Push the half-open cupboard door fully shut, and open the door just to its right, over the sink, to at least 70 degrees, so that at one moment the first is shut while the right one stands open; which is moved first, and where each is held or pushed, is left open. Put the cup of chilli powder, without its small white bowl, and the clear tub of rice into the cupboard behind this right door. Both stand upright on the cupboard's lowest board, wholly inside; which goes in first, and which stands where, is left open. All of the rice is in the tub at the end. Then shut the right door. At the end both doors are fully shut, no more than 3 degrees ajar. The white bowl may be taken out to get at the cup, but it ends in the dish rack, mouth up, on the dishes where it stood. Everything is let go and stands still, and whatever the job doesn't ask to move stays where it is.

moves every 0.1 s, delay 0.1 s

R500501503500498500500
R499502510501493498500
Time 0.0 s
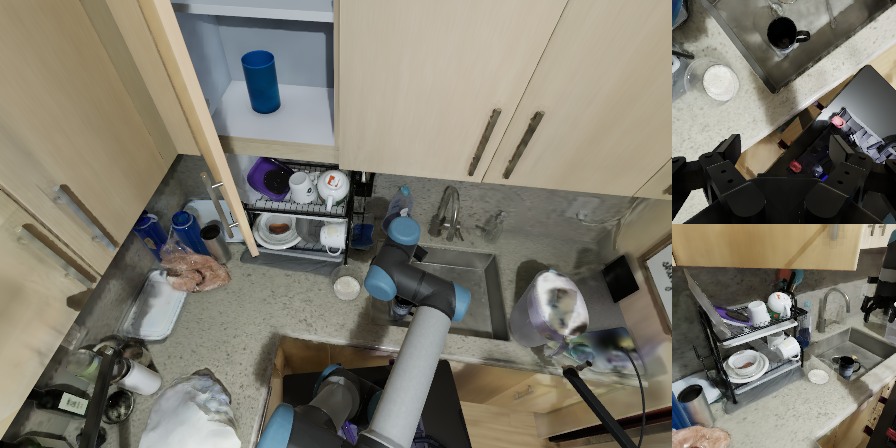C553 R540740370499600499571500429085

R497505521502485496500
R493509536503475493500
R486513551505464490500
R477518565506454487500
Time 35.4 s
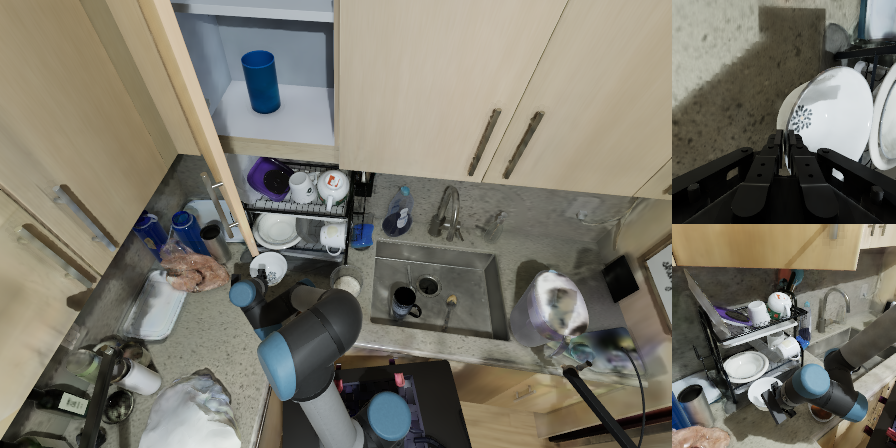C553 R434797402503585553505447585005

R500479494
R500477495
R500475496
R500473497
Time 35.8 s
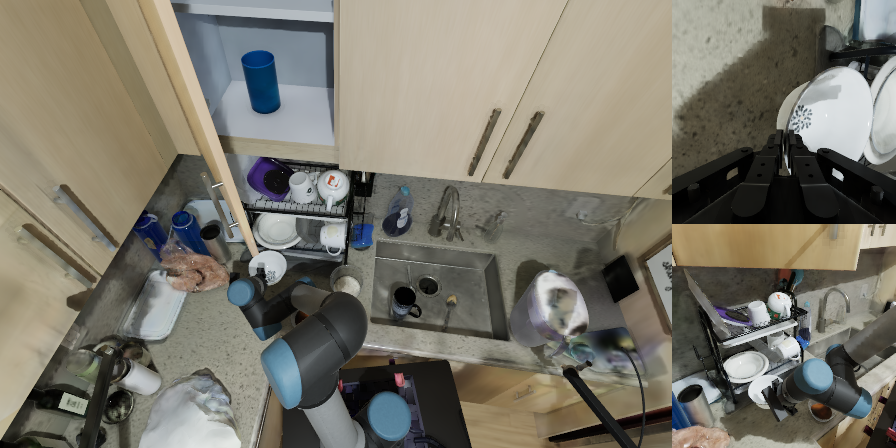C553 R434793401504585553505447585005

R499472498
R499472498
R499476498
R499482498
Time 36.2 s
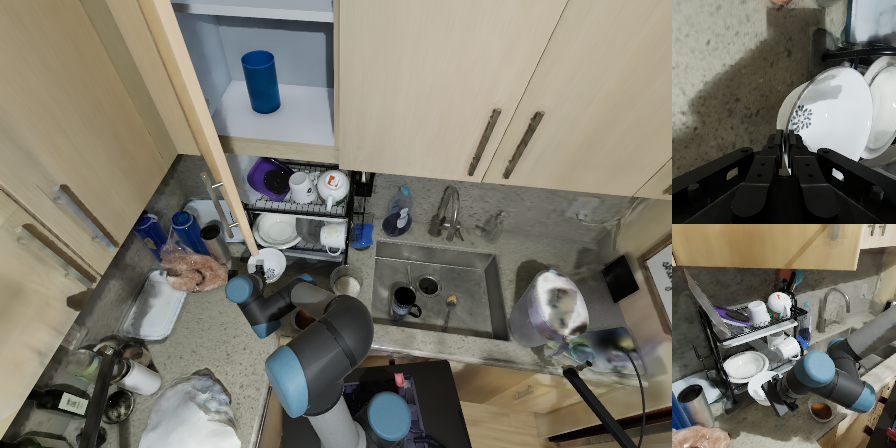C553 R434787400504585552505447585005

R499487499
R499492499
R499494499
R499495499
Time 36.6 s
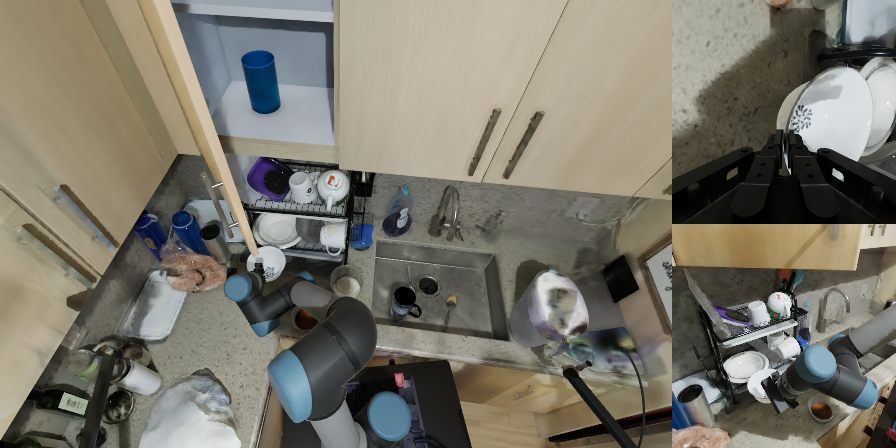C553 R434784400504585552505447585005

R499496499
R499497499
R500498499
R500499500
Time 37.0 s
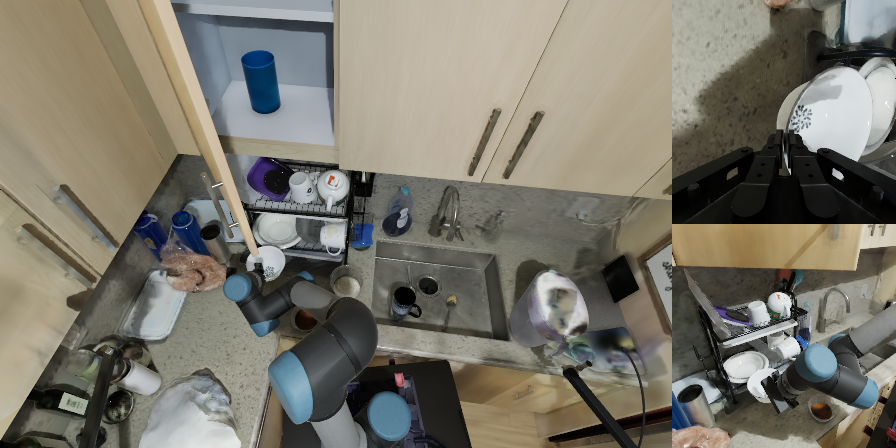C553 R434783400504585553505447585005

hold
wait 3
R500500512502500500495
R501499542508500500495
R504497580516499500495
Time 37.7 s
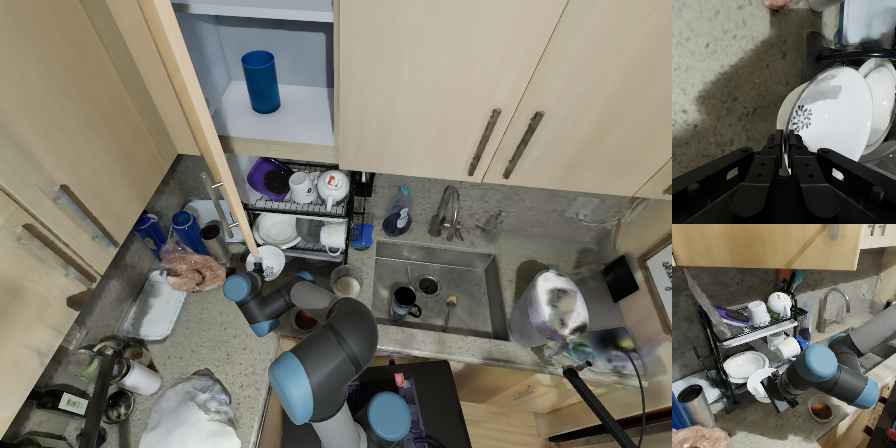C553 R434783400503585553505447584005

R511497611522500499495
R519497622525500498495
R522499607523501497495
R519500576516501497495
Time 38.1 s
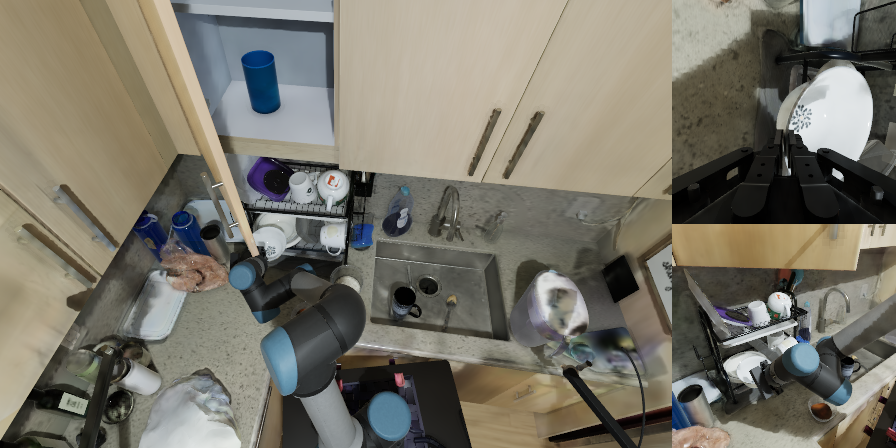C553 R434782423503575566505434575005

R514501547510501498495
R509502525505501499495
R505502513
R503502507
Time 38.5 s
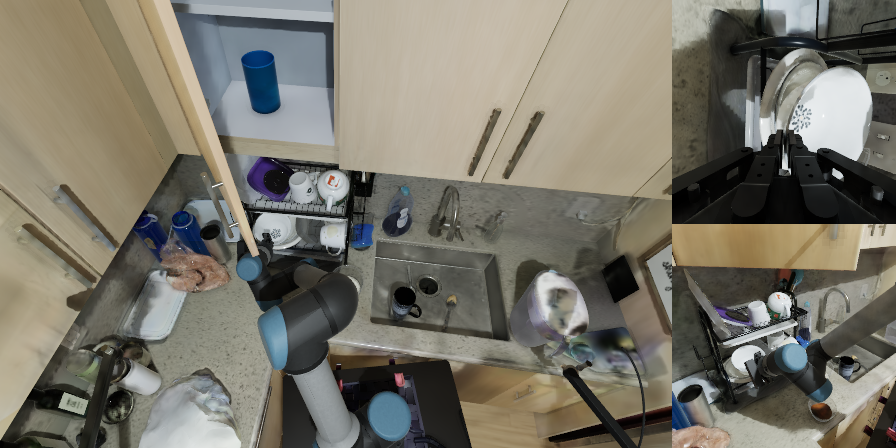C553 R437782437504568573504426568005

R502502504
R501502502
hold
hold
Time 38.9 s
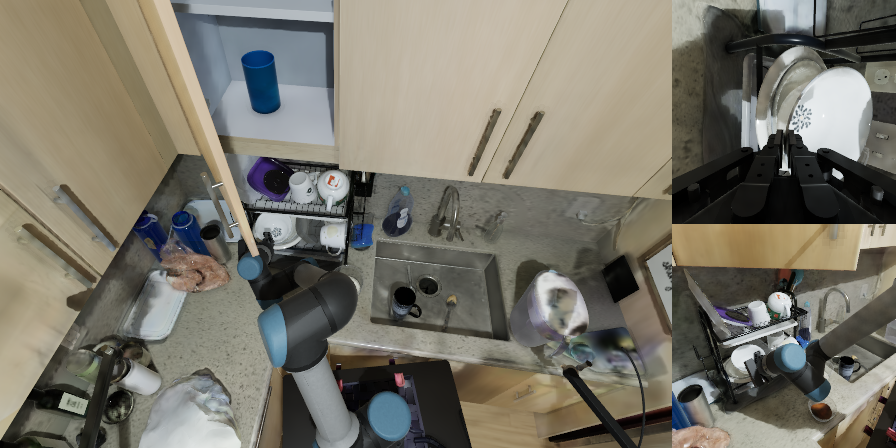C553 R438782438505567574504426567005

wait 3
R500502505499500500495
R501504510498500500495
R501507515496500500495
R502509519495499500495
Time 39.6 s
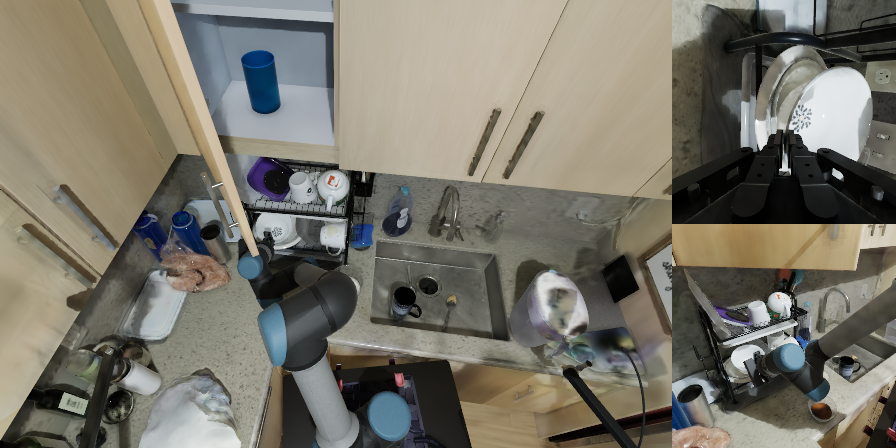C553 R438782439505568574504426567005

R502510521495499500495
R502511522494499501495
R502511522494500501495
R502510520495500501495
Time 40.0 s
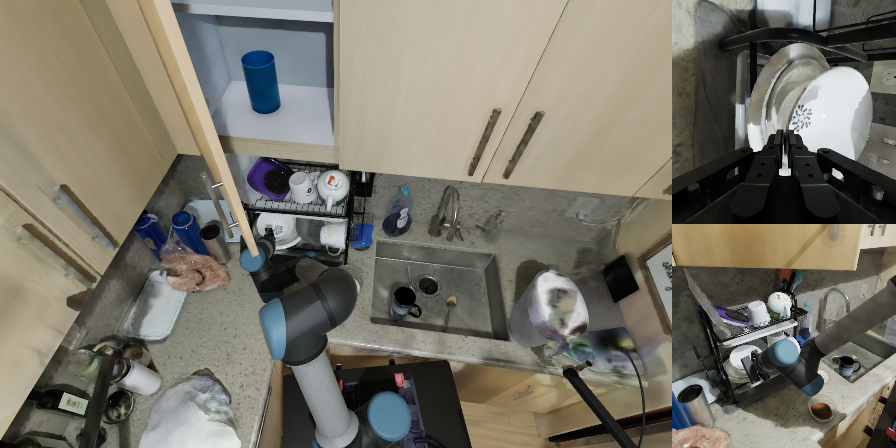C553 R438784444505570571504429570005

R501511520492500501495
R501512519490500501495
R501513518489500501495
R501513515489500501495
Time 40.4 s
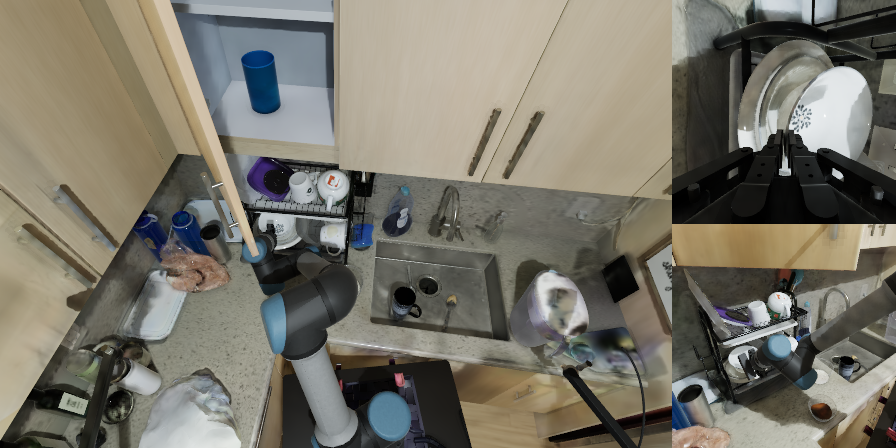C553 R439787449504574567505433574005

R501512511491500501495
R501511508493500501495
R500509505495500501495
R500507503496500500495
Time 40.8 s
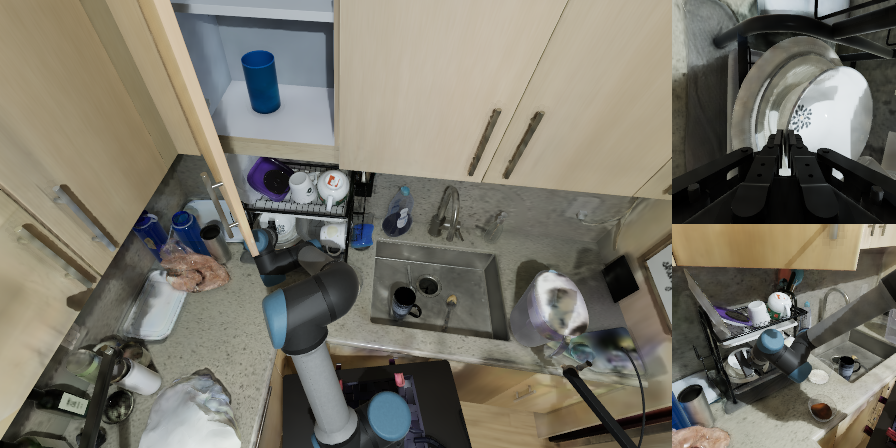C553 R439790452504579561505439579005

R500505502
R500504501498500500515
R500503500499500500515
R500502500499500500515
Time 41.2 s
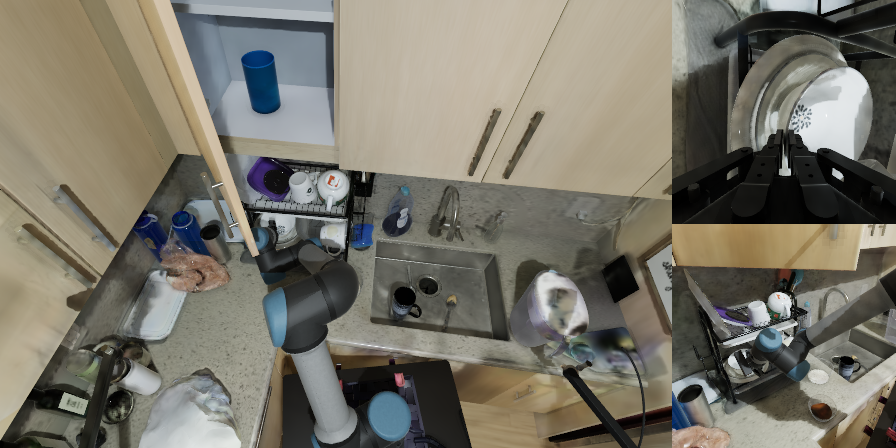C553 R439791453504581559505441580005

R500501500499500500515
R500501500500500500511
hold
hold
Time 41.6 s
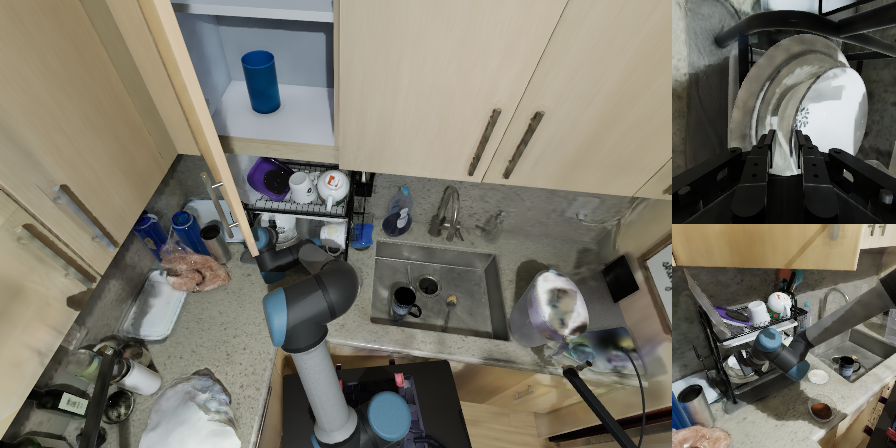C553 R439791453504581559505441581020

hold
hold
hold
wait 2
R500496496503500500500
